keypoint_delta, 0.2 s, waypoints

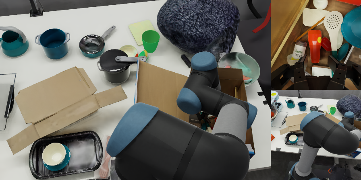R 299 1009 529, 31 93 -19, -94 26 -23, 46. Camera 1052, 0 84 54, 100 0 0

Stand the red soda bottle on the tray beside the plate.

R509495504480505496519494506
